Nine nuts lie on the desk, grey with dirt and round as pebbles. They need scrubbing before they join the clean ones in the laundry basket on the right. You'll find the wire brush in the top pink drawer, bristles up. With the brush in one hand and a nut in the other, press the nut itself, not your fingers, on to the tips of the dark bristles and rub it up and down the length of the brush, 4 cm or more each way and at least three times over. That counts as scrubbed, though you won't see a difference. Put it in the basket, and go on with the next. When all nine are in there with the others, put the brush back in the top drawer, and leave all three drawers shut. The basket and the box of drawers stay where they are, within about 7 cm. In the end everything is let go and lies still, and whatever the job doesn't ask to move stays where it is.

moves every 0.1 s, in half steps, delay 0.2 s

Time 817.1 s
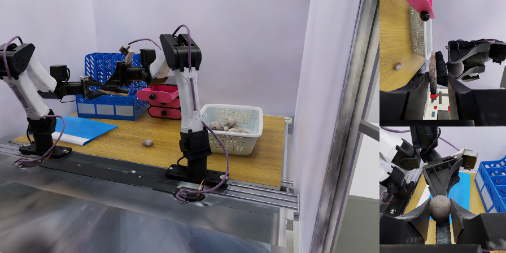C521 R414564543402502517517505598033 L412572546596503529503400502032

R605466504504524501490 L498498506
R614444494506526500490 L498500506
R622422485508530497490 L497502503
R644442463496534486490 L499504502
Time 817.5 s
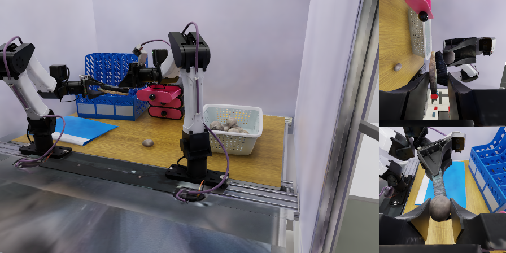C521 R430566542404508528528512595033 L412571546596503529502400501032

R659476445483536477490 L500506500
R667516431470536471490 L500506500
R668544429460536467490 L500506500
R664552428455536466490 L500506500
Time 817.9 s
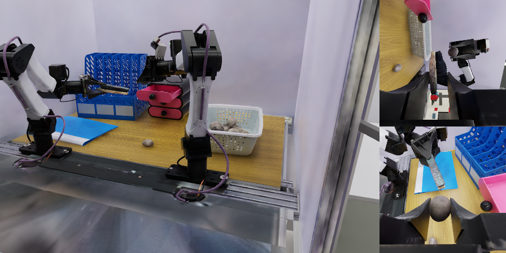C521 R453560536412517544546516587033 L412571547595502530502400501032

R661548428458534466490 L500506500
R660530433462534464490 L500506500
R662512440469532462490 L502504501
R665508445472532459490
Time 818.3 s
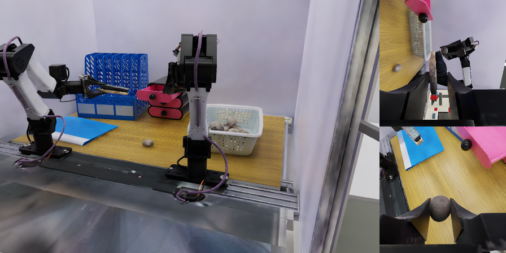C521 R480570525428543554568529568033 L412571547595502530502400501032

R668514448472532459490
R673524452466532460490
R678530454465534458490
R689528460466536454490
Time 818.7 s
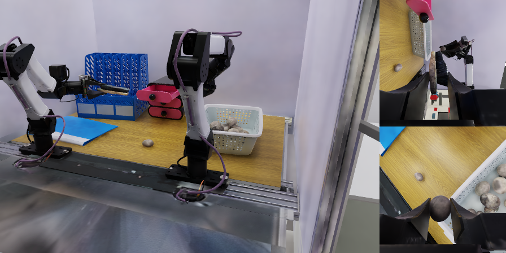C521 R503572517446562557583528547033 L412572547595503530503400502032

R698526466468540451490
R693542480473542449490
R685560492477546448490
R642588507483540453490
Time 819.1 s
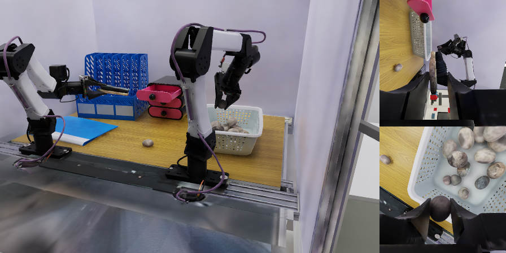C521 R532581508472583548596522518033 L412572547595503530503400502032

R609612521492536458490
R568618522494530468490
R549608529498524472490
R535576533503516479490
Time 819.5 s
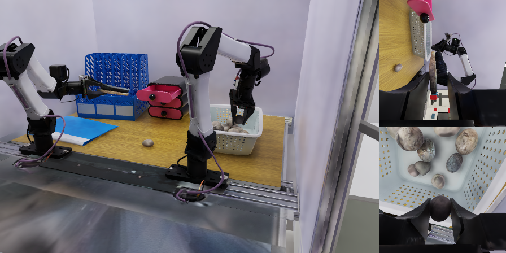C521 R546597503492593535600509498033 L412572547595503530503400502032

R525554532505510483490
R529524533510506485490
R531504535512504486490
R532494536515504486490
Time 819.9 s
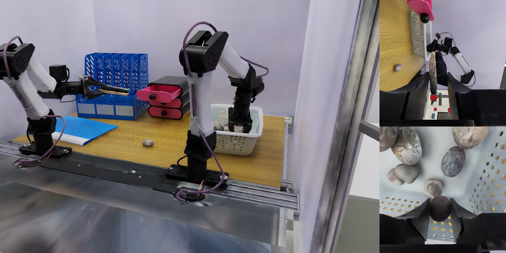C521 R546612501497596527599506491033 L412572547595503530503400502032

R531492535513504488490
R529492533512502489490
R526492531512502489490
R523492528509502489490
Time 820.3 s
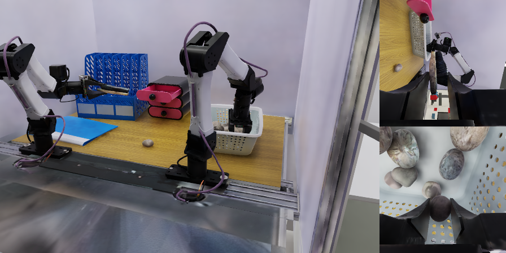C521 R547613501498596528599504491033 L412572547595503530503400502032

R521490524508502491490
R515492519507500492490
R511492512504500495490
R508492509
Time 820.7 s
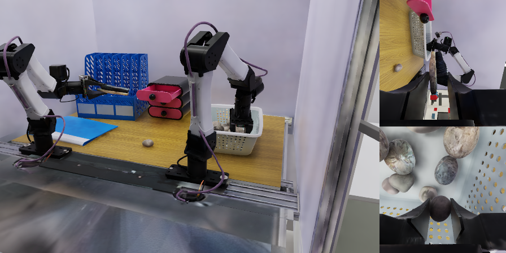C521 R549613504502595531599502490033 L412572547595503530503400502032

R503492505
R502496504
hold
hold
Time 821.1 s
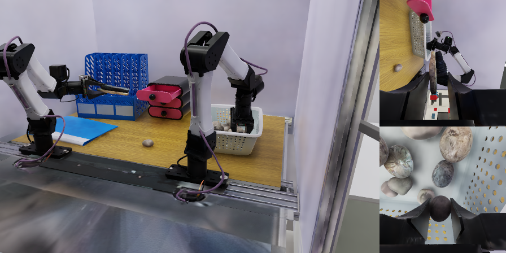C521 R550612505504595532599500490033 L412572547595503530503400502032

hold
R498500499500500500514
R498500499500500500514
R498500499499500502513
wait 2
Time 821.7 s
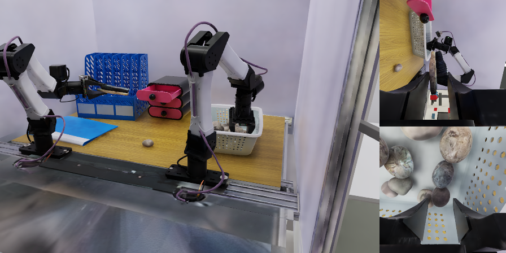C521 R550612505504595532599500490045 L412572547595503530503400502032

R497500497
R497502495
R478468486502474510500
R460434476504450517500
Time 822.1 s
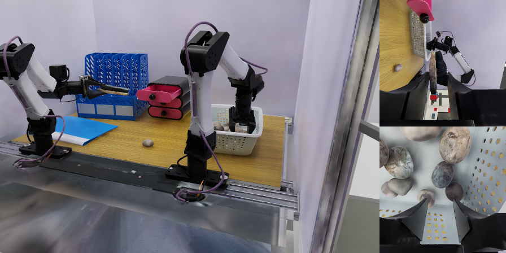C521 R550612505504594533599500490046 L412572547595503530503400502032

R458380482517428517500
R460340491531416514500
R438342501542412507507
R406366508546408505507
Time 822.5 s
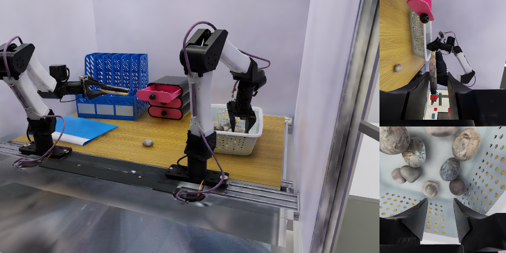C521 R548602505493594534600504509046 L412572547595503530503400502032

R356428507540412506505
R332468510537416506500
R312494514536420508500
R311510510532424509500
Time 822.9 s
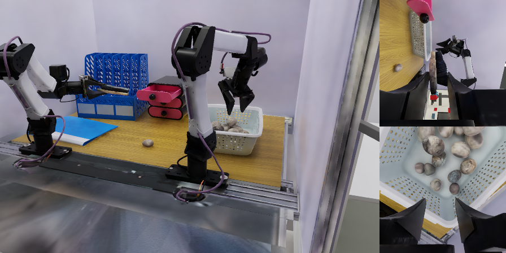C521 R539583507480586546588496547052 L412572547595503530503400502032

R320510515533430508500
R326510523536432508500
R329512528535444509500
R332512534533456511500
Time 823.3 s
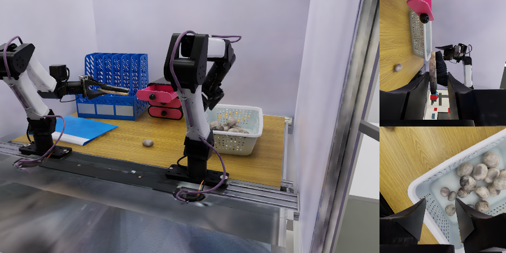C521 R510583508460580545562488578052 L412572547595503530503400502032

R334526535526476512500
R339536535519494511500
R357548527513504509500
R374550523509508508500
